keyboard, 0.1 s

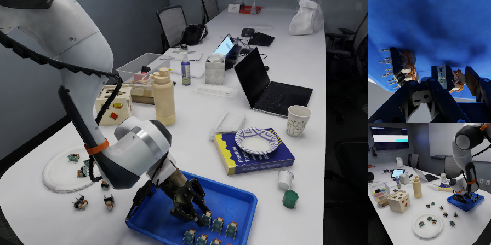R 33 614 421, 61 71 -35, 43 8 90, 41. Camera 641, -2 56 83, 100 4 0

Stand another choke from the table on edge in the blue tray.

> x41
